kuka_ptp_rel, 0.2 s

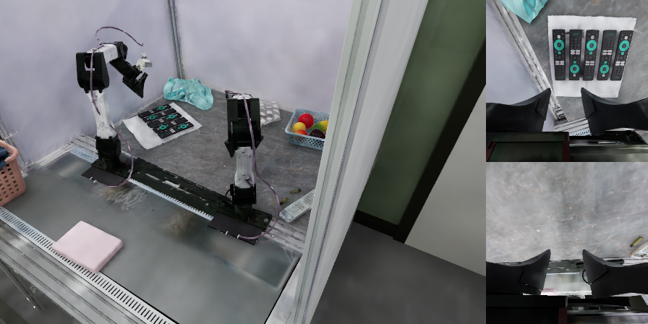R joints 29 81 58 -59 5 38, 205 -192 91, 16 -3 -99, -18 -98 0, 69. L joints 27 101 92 -59 25 48, 367 440 163, 49 -24 -84, -44 -90 0, 70. Camera -712 -644 902, 70 33 -64, 43 -90 0

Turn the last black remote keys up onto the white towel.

END
